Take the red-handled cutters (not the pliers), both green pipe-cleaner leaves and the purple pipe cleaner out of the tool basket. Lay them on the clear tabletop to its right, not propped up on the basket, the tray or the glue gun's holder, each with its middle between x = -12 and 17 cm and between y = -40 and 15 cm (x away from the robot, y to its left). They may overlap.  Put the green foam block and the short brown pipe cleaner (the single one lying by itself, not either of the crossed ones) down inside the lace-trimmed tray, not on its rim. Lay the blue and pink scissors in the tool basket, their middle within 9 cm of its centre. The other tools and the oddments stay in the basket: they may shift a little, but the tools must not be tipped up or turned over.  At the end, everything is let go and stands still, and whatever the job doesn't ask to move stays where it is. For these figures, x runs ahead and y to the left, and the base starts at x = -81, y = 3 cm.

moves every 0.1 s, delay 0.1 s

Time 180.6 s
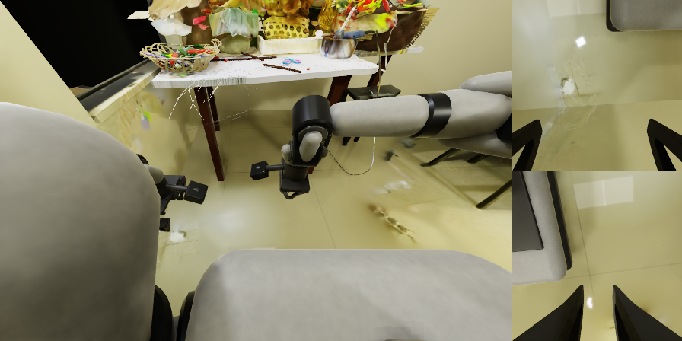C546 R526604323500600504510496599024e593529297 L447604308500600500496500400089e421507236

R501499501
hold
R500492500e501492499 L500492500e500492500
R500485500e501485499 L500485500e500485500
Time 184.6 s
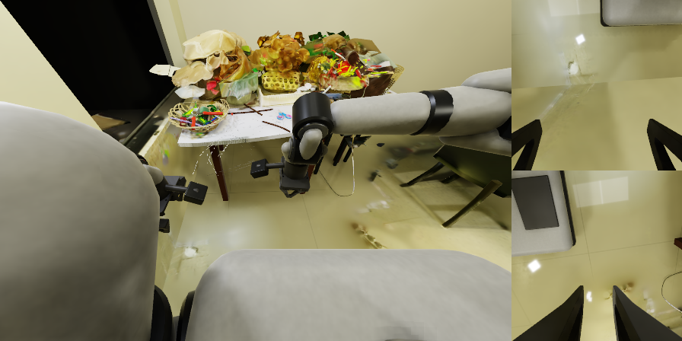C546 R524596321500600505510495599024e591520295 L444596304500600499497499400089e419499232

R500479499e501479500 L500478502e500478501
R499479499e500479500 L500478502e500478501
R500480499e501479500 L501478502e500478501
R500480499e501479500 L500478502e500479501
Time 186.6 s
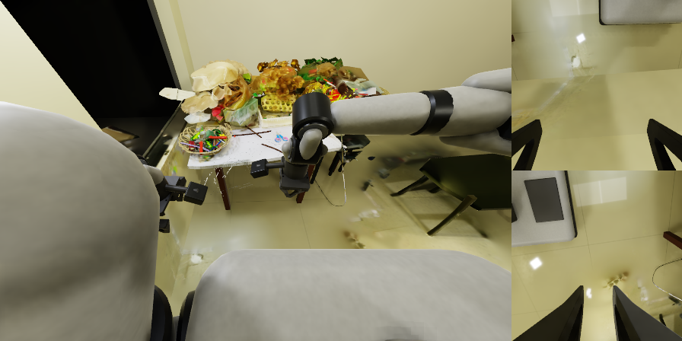C546 R523596321500600506510494599024e590522294 L444597304500600498497498400089e418501232

R500493498e501492500 L501491502e500492501
R500498499e501498500 L500496502e500497501
Re501499500 L500498502e500498501
Re501499500 Le499499501
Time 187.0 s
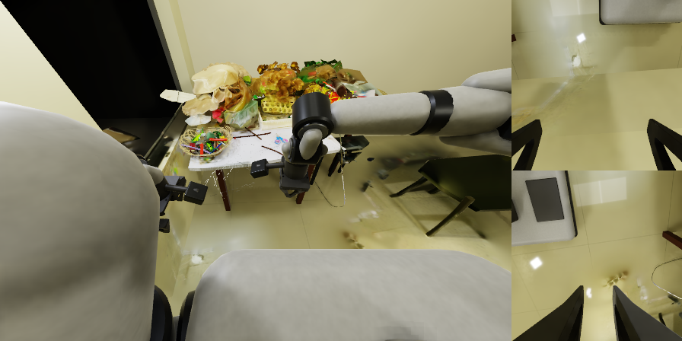C546 R523598321500600505510495599024e591523295 L444599304500600499497499400089e418502232

Re500499500 Le499499501
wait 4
B505500500
B510500499
B514500500
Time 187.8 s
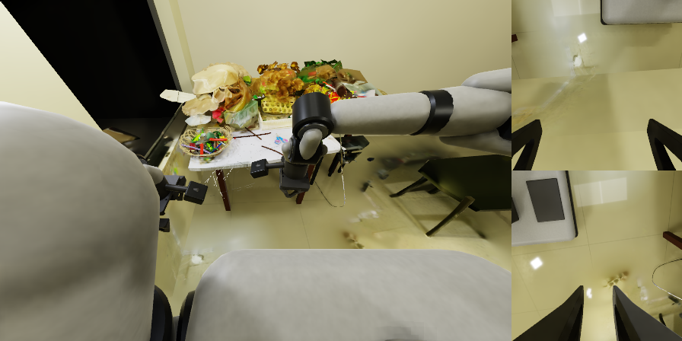C546 R523598321500600505510495599024e591523295 L444599304500600499497499400089e418502233

B517500500
B518499500
B519499500
B519499500
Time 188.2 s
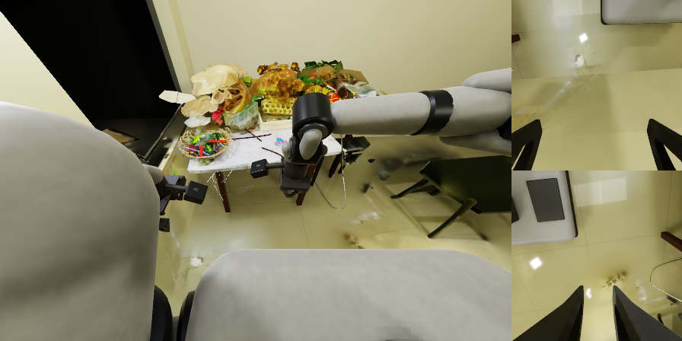C546 R527601319500600505510495599024e594525292 L447601302500600499497499400089e422504230

B519499500
B519499500
B519499500
B519499500
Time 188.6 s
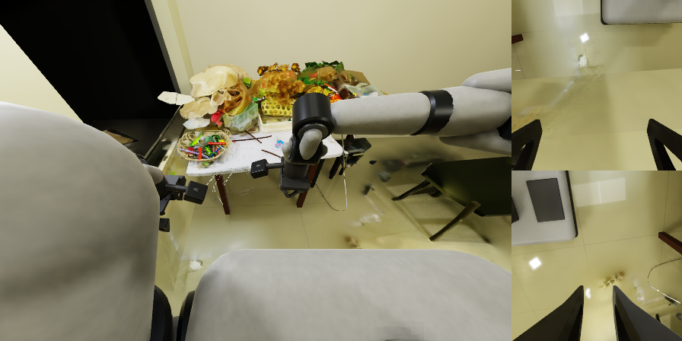C546 R523598322500600505510495599024e590522296 L444598306500600499497499400089e418501234

B519499500
B518498500
B518498500
B518498500
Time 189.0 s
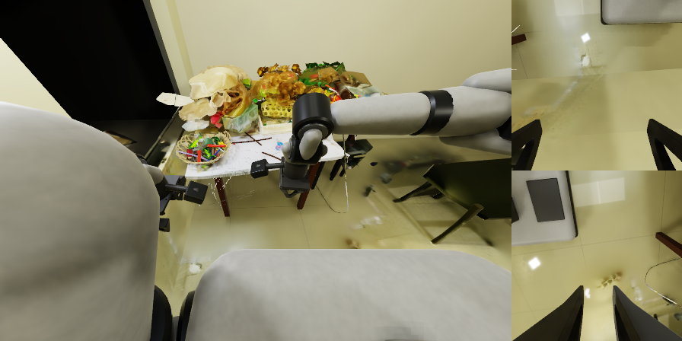C546 R525601324500600505509495599024e593525298 L446601307500600499497499400089e421504235

B518498500
B519498500
B519498500
B519498500
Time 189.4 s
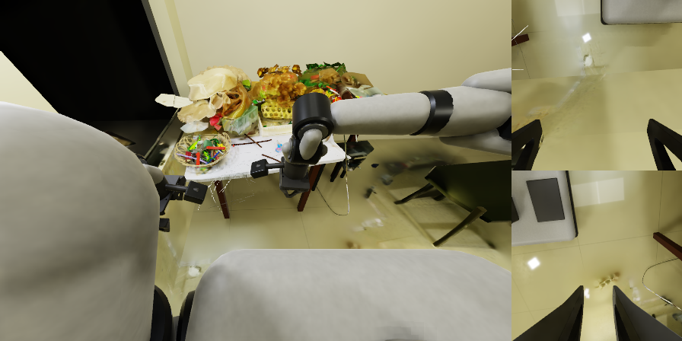C547 R526600321500600505507495600024e593525296 L447601302500600499499499400089e423504229

B519498500
B519498500
B519498500
B519498500
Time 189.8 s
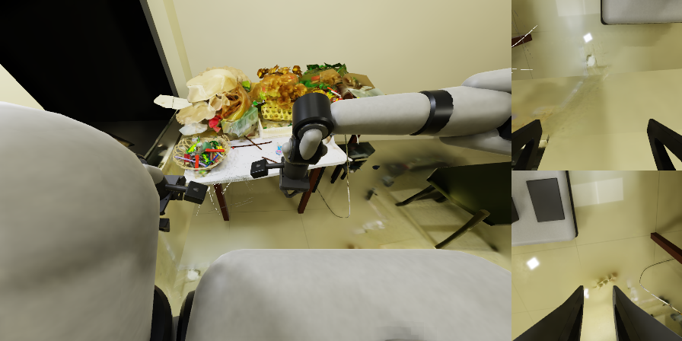C546 R523597326500600505510495599024e590522299 L444598309500600499496499400089e418501237

B519498500
B518498500
B518498500
B518498500
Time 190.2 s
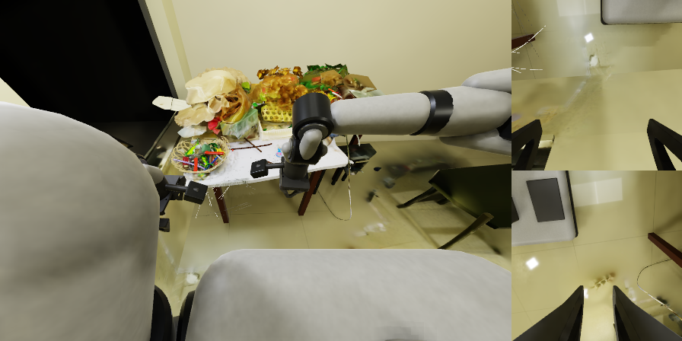C546 R520599327500600505509495599024e587523301 L441599310500600499497499400089e415502238

B519498500
B519498500
B519498500
B519498500
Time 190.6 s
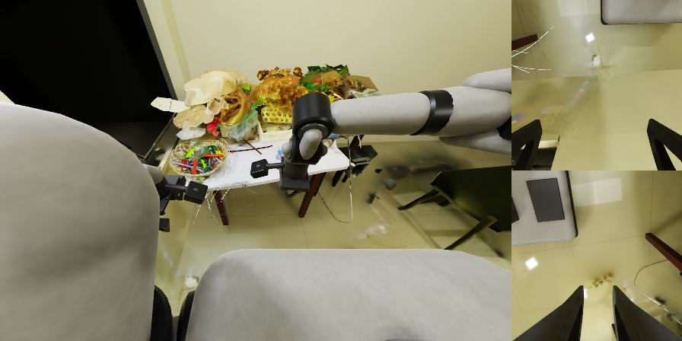C546 R525598322500600505509495599024e592522296 L446598305500600499497499400089e420501233

B519498500
B519498500
B519498500
B518498500
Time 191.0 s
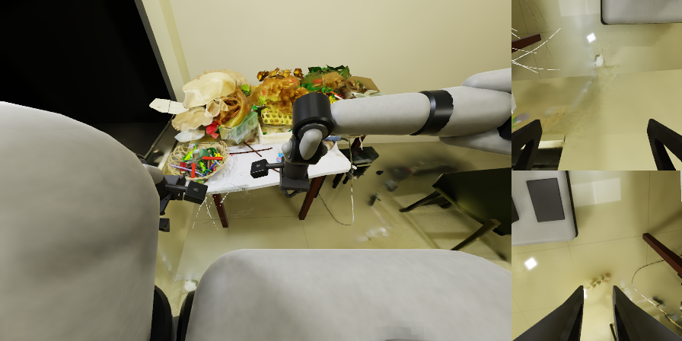C546 R525598324500600505509495599024e592522298 L446598307500600499497499400089e420501235

B518498500
B518498500
B518498500
B519498500
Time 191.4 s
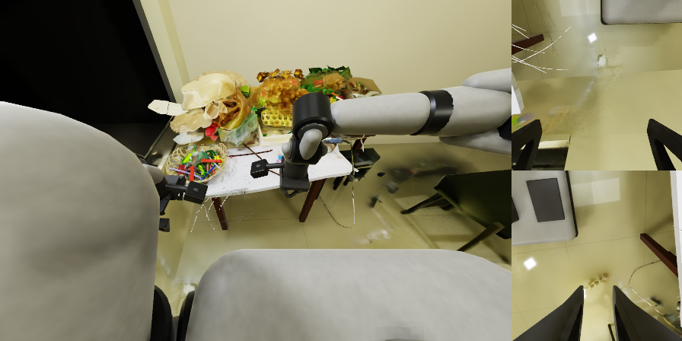C546 R520600324500600505510495599024e587525298 L441601307500600499497499400089e415504235

B519498500
B519498500
B519498500
B519498500
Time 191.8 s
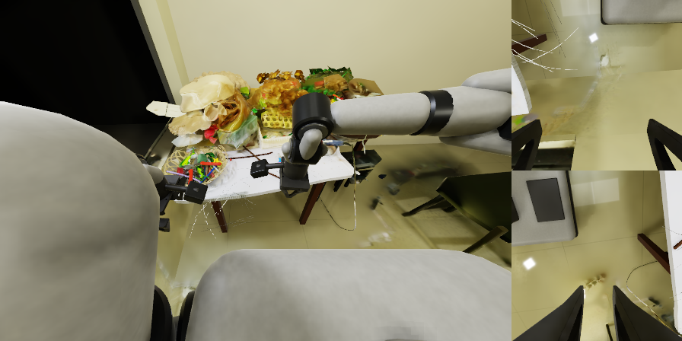C546 R527599322500600505508495600024e595523296 L448599304500600499498499400089e423502231

B519498500
B519498500
B518498500
B518498500
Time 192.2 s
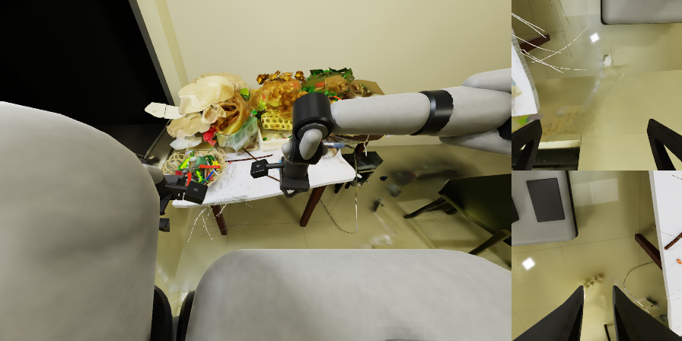C546 R524600322500600505510495599024e591524295 L444600305500600499497499400089e419503233

B518498500
B519498500
B519498500
B519498500
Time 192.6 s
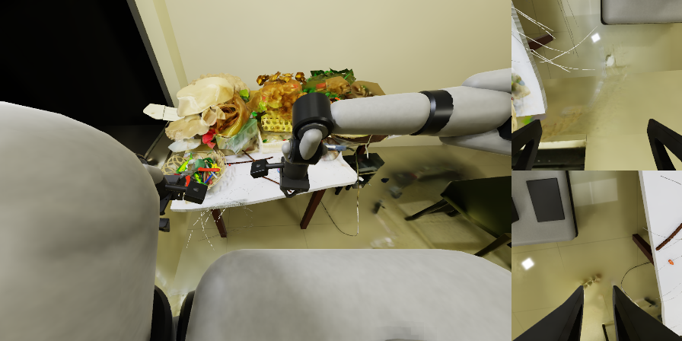C546 R524600322500600505510495599024e591524295 L445600305500600499497499400089e419503233

B519498500
B519498500
B518498500
B518498500
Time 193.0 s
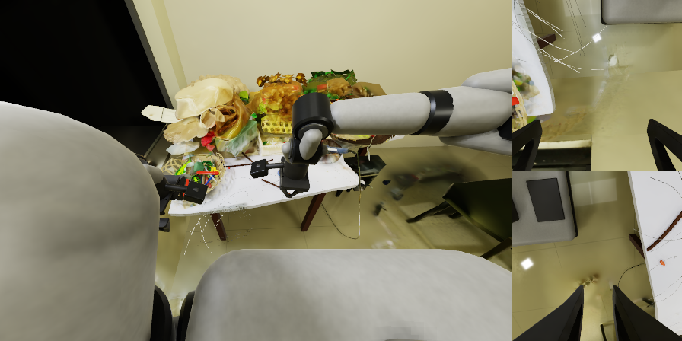C546 R523600322500600505509495599024e590524296 L443600305500600499497499400089e418503233

B518498500
B519498500
B519498500
B519498500
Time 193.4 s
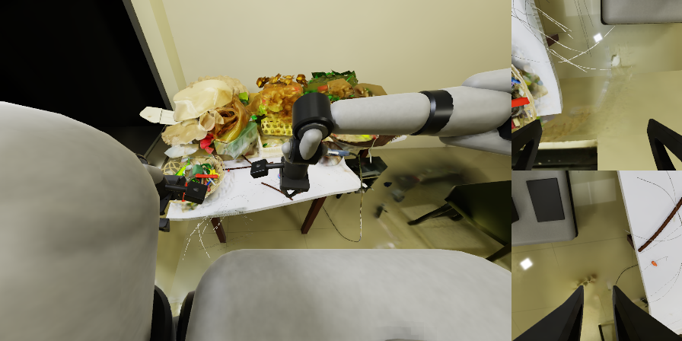C546 R522596328500600505509495599024e589520302 L443596310500600499498499400089e418499238

B519498500
B519498500
B519498500
B518498500
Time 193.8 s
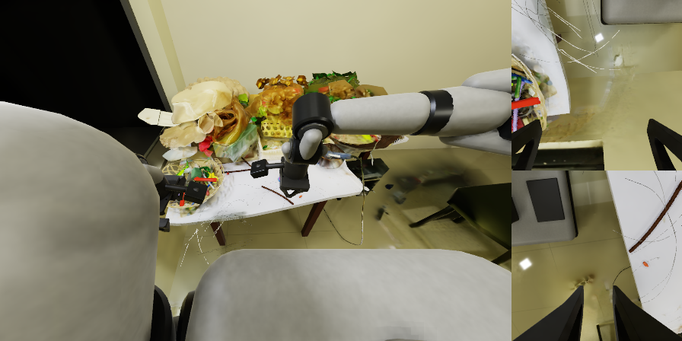C547 R524602320500600505509495599024e592527294 L445603302500600499497499400089e420506230

B518498500
B518498500
B519498500
B519498500
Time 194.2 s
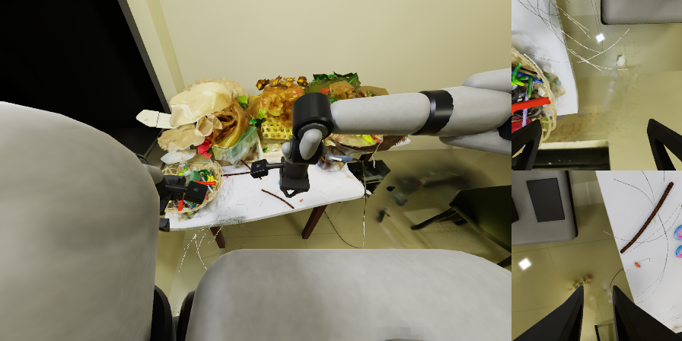C546 R527594321500600505510495599024e594518294 L448594305500600499496499400089e422497233

B519498500
B519498500
B519498500
B519498500
